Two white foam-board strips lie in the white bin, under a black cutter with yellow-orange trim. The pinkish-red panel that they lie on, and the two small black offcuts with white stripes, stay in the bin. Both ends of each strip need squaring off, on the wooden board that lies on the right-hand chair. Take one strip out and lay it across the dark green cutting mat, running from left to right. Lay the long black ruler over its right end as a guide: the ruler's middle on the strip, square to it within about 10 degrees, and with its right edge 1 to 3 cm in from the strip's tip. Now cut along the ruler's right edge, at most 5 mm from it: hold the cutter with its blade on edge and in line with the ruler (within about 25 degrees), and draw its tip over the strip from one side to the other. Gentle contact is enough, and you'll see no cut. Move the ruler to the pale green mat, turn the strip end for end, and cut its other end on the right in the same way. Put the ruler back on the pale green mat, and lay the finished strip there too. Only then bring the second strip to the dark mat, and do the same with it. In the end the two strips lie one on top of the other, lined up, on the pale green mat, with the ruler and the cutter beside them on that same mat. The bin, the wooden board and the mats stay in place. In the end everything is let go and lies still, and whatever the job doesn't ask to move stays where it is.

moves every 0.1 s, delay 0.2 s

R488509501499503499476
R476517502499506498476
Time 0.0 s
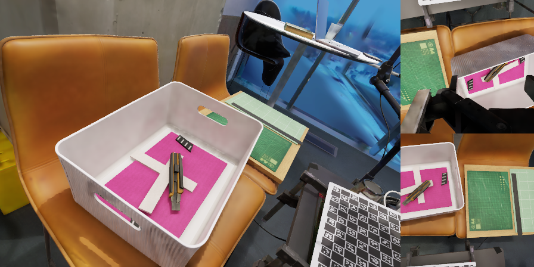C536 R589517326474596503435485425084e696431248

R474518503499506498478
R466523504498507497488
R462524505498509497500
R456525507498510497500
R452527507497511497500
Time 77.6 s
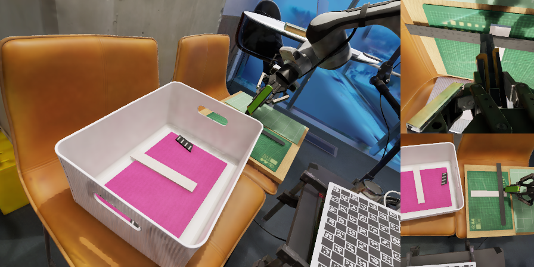C536 R579586421445574461575524439032e660481349

R510503491
R511502491
R511502490
R511502490
R511502490
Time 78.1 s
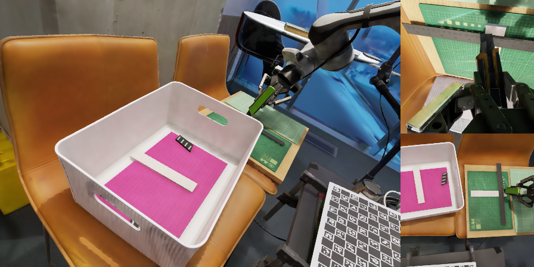C536 R581586420444574462575525439032e662480349

R509502492
R506502494
R504502496
R502502497
R502502498
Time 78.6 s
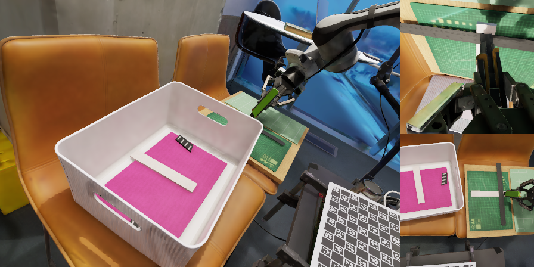C536 R584586418445574461575524439032e664477348

R502502499
R502502499
R502502500
R502502500
R502502500
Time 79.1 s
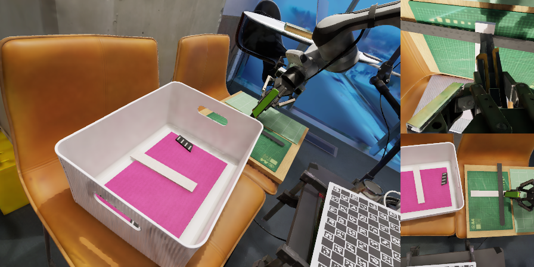C536 R584586417445574461575524439032e664477348

R501502500
R501502500
R501502500
R501502500
R501502500
R501502500
R504502498
R506502496
R509501495
R510500493
R511496494
R509491495
R507485497
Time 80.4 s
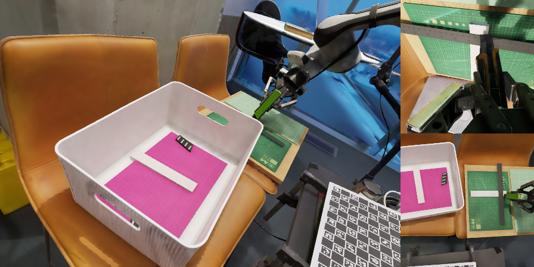C536 R587586416446575461576523439032e665475347

R504479499
R500478501
R497479501
R496479500502501499490
R496479500504503496490
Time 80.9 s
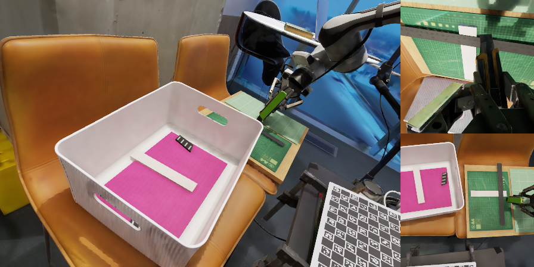C536 R591585416447576461576522439032e666472346

R499478503507505490490
R503478504509508484490
R508479505511509479490
R511480505513509477490
R514483505514509476490
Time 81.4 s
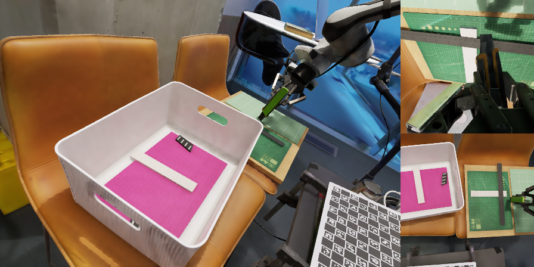C536 R592581417452582469575520437032e664465343

R517485506514510476490
R520489507514510476490
R521492508514510476490
R521495510514510477490
R519497511514510477490
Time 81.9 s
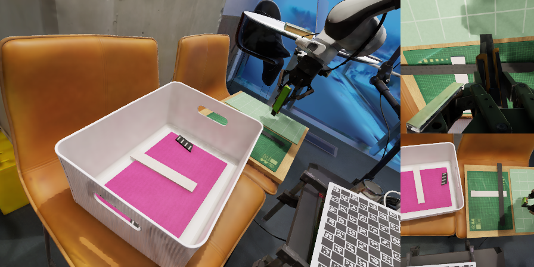C536 R601578421477597488572509432032e656452335

R519500512514510478490
R518503512514510478490
R518506513515510478490
R517509513515510478490
R515512513515510479490
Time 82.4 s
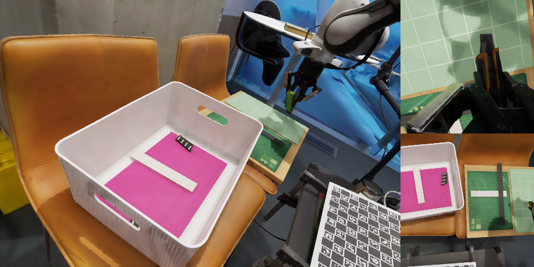C536 R614579426508600506565499424032e646448330

R513516514515509479490
R512522516515509479490
R511527517515509479490
R509530518515508479490
R507530519514508479490
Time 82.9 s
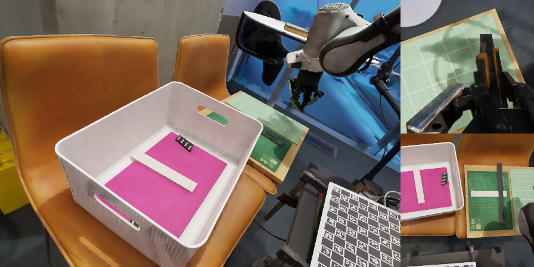C536 R626581429537591520555496417032e635450329

R503530520513507480490
R500531520512506482490
R497530519511505484490
R496530517510504486490
R493529515509503489490
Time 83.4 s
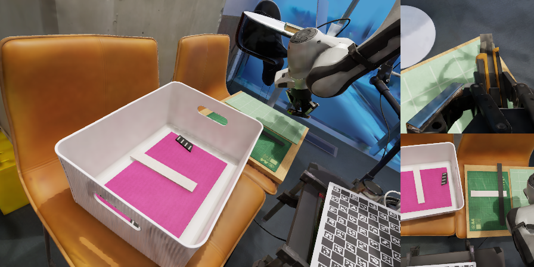C536 R633589432559576527546496411032e624460330

R491528514507502491490
R489526512506501494490
R488524511505500496490
R488519509504500497490
R487518508503499498490
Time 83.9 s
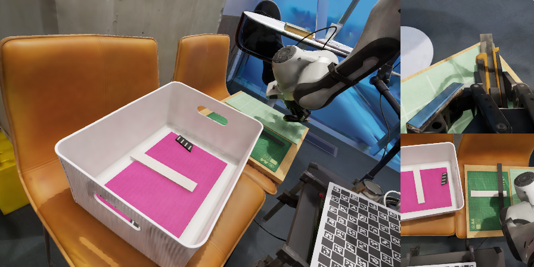C536 R636596434568568529542497409032e618470333

R486517507503499498490
R486516506
R486516505
R486517504
R486519504
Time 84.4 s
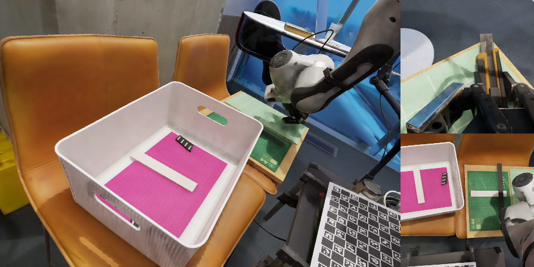C536 R636599435568567529541497409032e617473333

R486519504
R486520505
R485518505
R485516505
R485514505
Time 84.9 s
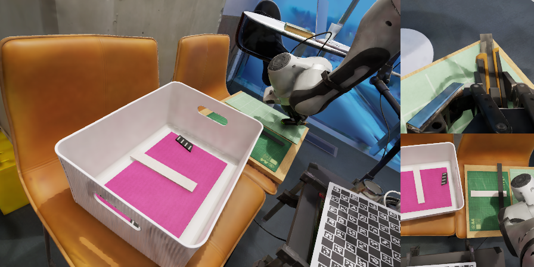C536 R636601435569566529541497409032e617474334

R486513504
R486513504
R487513502
R490510501
R495505502
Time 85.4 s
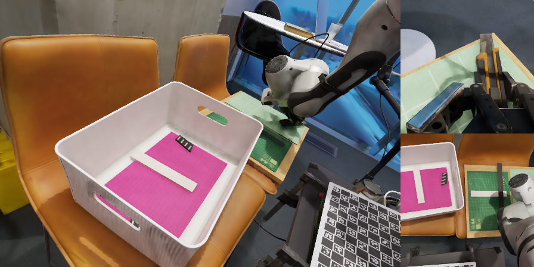C536 R635603436569565531542498409032e616476334

R499501502
hold
hold
hold
hold
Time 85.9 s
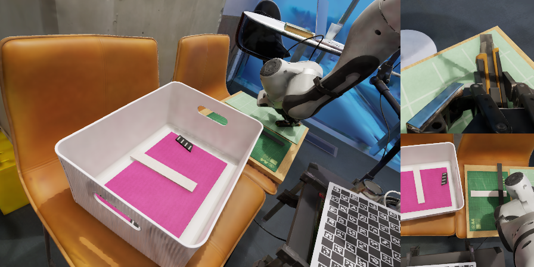C536 R633604436569565531542499409032e616479335

hold
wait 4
R501500499499500501524
R501500499499500501524
R501500499499500501524
R500500499499500501517
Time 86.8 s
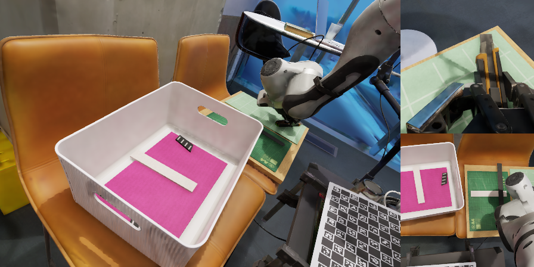C536 R633604436569565531542499409036e616479335

R499499499499499500508
R498499498
R498498498
R499498498
R500498499
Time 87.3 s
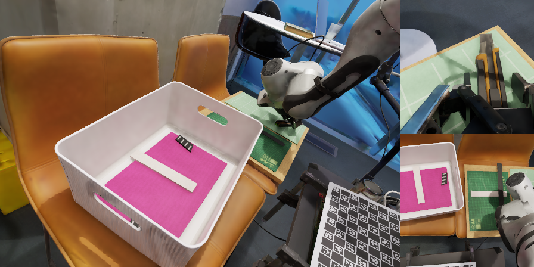C536 R633605437569565531542499409056e617479335

R500498499
R500498499
R500498498
R500495498500501500500
R500491498500501501500
R497482497501505504500
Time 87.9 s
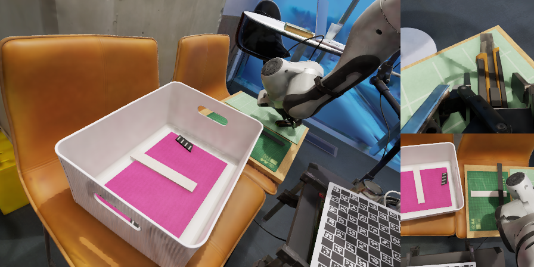C536 R633605436569566531542498409056e617478335

R495474495501509507500
R488470491501514512500
R483468486501519515500
R478471481500521517500
R474475478500522518500
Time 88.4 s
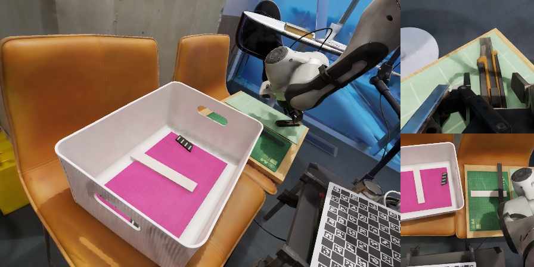C536 R630598436566570528536503407056e618473334

R469481475500523518500
R466485473500524518500
R463491472500524518485
R461494471500524517485
R461499471500524517487
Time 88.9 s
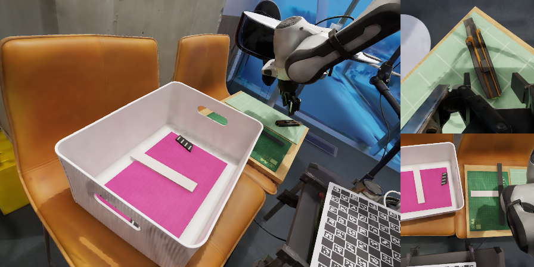C536 R618589431553584515512510401055e622463332

R461502471500524517500
R461506472500524517500
R461509474500524518500
R463513477501524519500
R466516480501524519500
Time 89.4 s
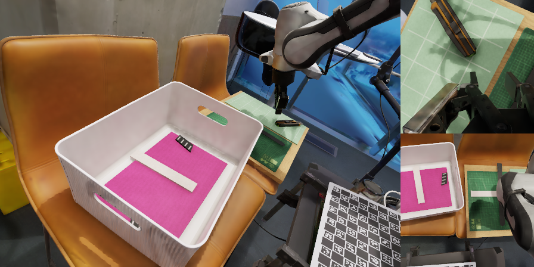C536 R602588421536593504484510402041e624459330

R478513486500519513500
R482515488500518513500
R483515490500518513500
R487513491500515511500
R490514492500514510500
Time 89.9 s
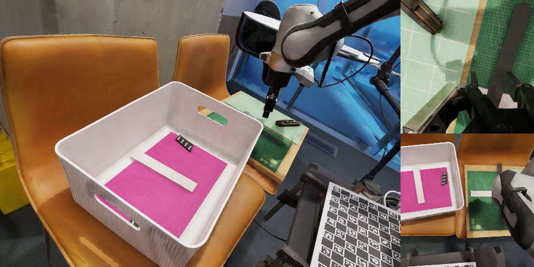C536 R590592415517598499462506408041e626458330

R492514494500514509500
R493513494500513508500
R495513496500511507500
R496512497500510507500
R496513498499510506500
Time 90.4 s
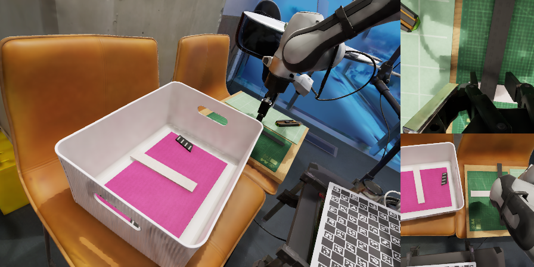C536 R587596413506600499450502413041e627458331

R497513498499509505500
R498514499499508504500
R498513500499506503500
R498513501499505502500
R498512502499505502500
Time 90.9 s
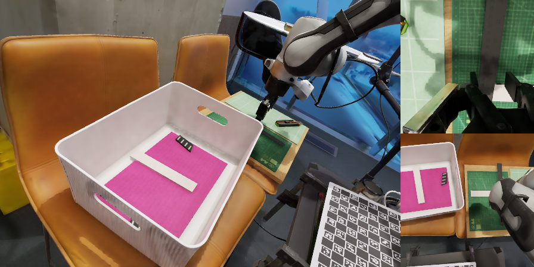C536 R586598411501600499445500416041e629458332

R498511502499505502500
R499510502499504502500
R499510502499504502500
R499510502499504501500
R499509503499504501500
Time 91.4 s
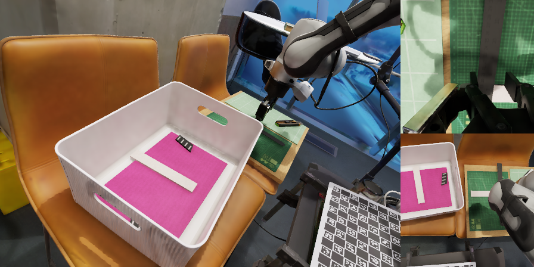C536 R585599411500600499444499417041e629458332

R499507503
R498503504
R497500505
R498499504
R498499502
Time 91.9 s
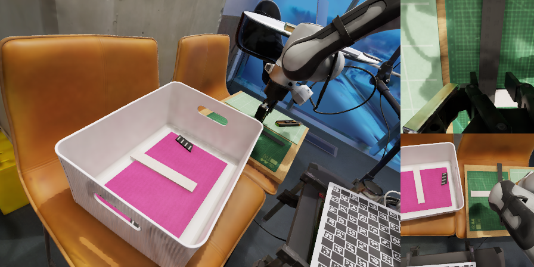C536 R586602411499600498441498419041e629460333

hold
hold
R501500498
R501500498
R501499498
R501499498
R501499498
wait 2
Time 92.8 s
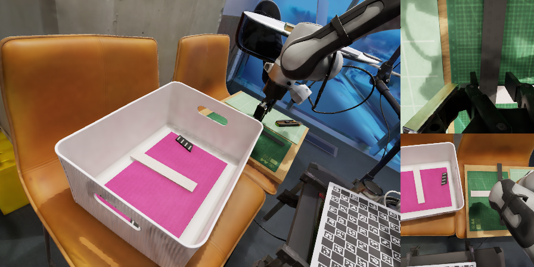C536 R585602412499600498441498419041e629460333

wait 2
R500503499
R500508498500501499500
R500512498
R500516498
R500517500
R500516502
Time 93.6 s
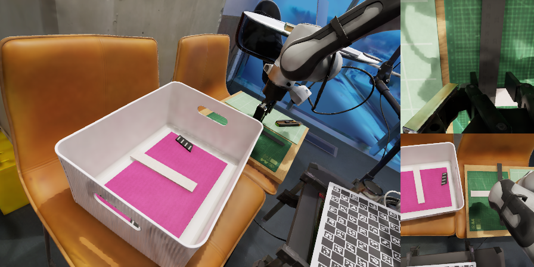C536 R585603411499600497441497419041e628461334

R499512504
R499508505
R498505506
R499504506
R499504505503501501460
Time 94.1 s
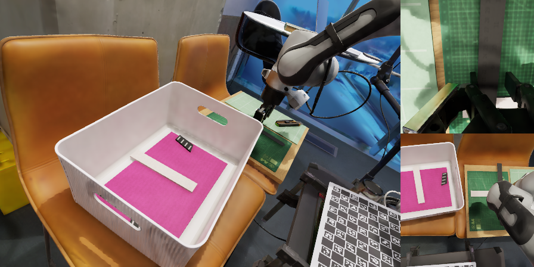C536 R586606410500600496441497420041e628463335

R499504505503501500460
R499504504502501500461
R499504502501500500471
R499504501501500500474
R499504501501500500474
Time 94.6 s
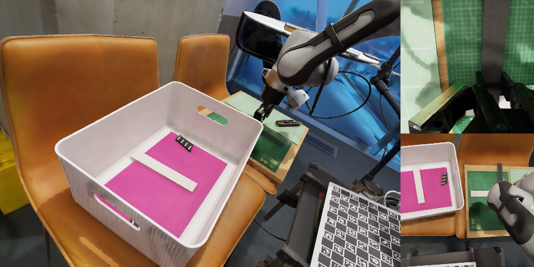C536 R586606411500600497440497420026e628463335

R499504501501500500474
R499504501
R500503500
R500503500
R500503500
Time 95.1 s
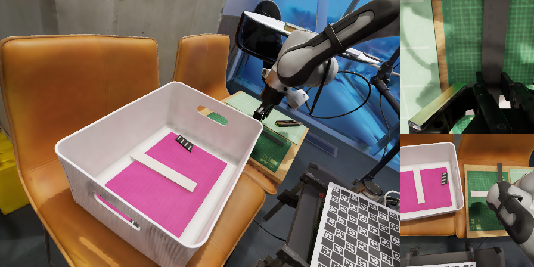C536 R585606411500600498440498420026e627463335

R501493501
R502482502
R514476510
R526470516500499501490
R532468518
R540473520499497501490
R542479519498497500490
R540484516497496500490
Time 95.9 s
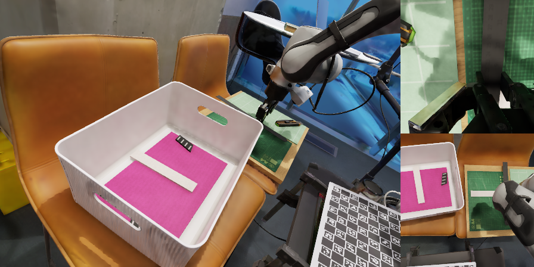C536 R590603417499600500439500421026e630462335

R529486509496497500490
R522493506496497500490
R516498504497497500490
R514502504497497500490
R513503504497497500490
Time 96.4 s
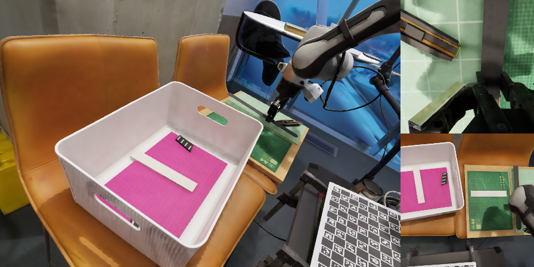C536 R602601424500600501440500420026e635462337

R511503504497497501490
R508502503497497501490
R506502502498497501490
R504500501498497501490
R503501500498498501490
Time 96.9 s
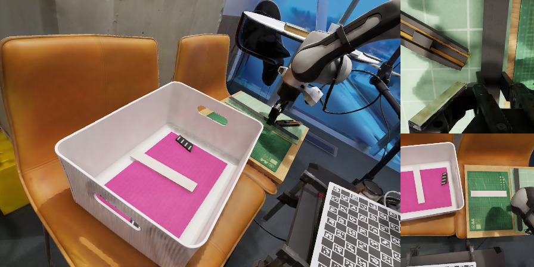C536 R605605425500600500441500420026e635465339

R502501501498498501490
R502499501
R502498501
R502498501
R502498501
R502498501
R502498501
R502498501
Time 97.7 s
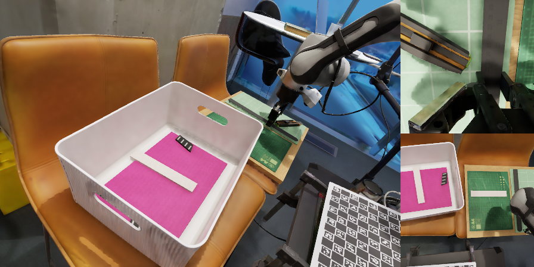C536 R605606425500600499441500419026e635466339

R502498501
R502498501
R502498500
R501498498
R500498497
